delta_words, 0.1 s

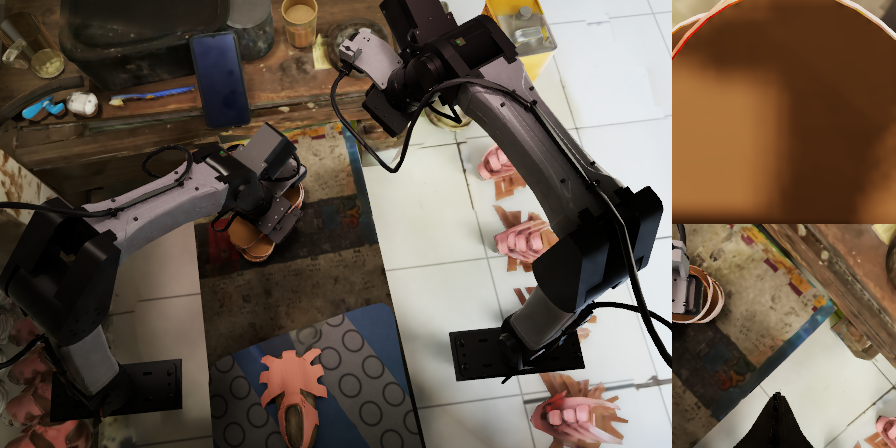R 44 710 405, -40 89 21, 55 5 83, 0. L -134 905 314, 10 99 13, 78 0 -62, 92. Camera 933, -1 95 31, 100 2 0

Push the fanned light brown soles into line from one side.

L left 9 up 5 near 22 tipaway 6 cw 1 tipright 5 open 1
